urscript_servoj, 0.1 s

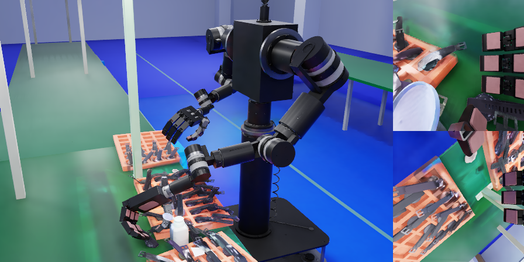R joints 84 -61 -114 -99 -28 -22 20, 325 -243 163, 14 75 -64, 99 -8 12, 80, tips -30 89 162, -5 172 196, -9 197 172, -7 217 144. L joints 46 86 101 39 132 27 89, 664 399 50, -6 -27 -96, -94 -32 14, 41, tips -24 -98 157, -30 -138 155, -38 -160 132, -37 -178 104. Camera 940 1680 945, -32 -88 -34, -94 34 0
servoj([1.4672, -1.0563, -1.9834, -1.7281, -0.4853, -0.3809, 0.3563]) # right
rq_move(80) # right
set_thumb([-0.030, 0.089, 0.162]) # right
set_index([-0.005, 0.172, 0.196]) # right
set_middle([-0.009, 0.197, 0.172]) # right
set_ring([-0.007, 0.217, 0.144]) # right
servoj([0.7967, 1.5091, 1.7712, 0.6787, 2.3084, 0.4704, 1.5574]) # left
rq_move(169) # left
set_thumb([-0.024, -0.098, 0.157]) # left
set_index([-0.030, -0.138, 0.155]) # left
set_middle([-0.038, -0.160, 0.132]) # left
set_ring([-0.037, -0.178, 0.104]) # left

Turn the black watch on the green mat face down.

set_thumb([-0.030, 0.090, 0.162]) # right
set_index([-0.005, 0.172, 0.195]) # right
set_middle([-0.010, 0.197, 0.172]) # right
set_ring([-0.007, 0.216, 0.143]) # right
servoj([0.7657, 1.4809, 1.8213, 0.6531, 2.1866, 0.5077, 1.6499]) # left
rq_move(170) # left
set_index([-0.030, -0.139, 0.155]) # left
set_middle([-0.037, -0.161, 0.133]) # left
set_ring([-0.036, -0.178, 0.105]) # left
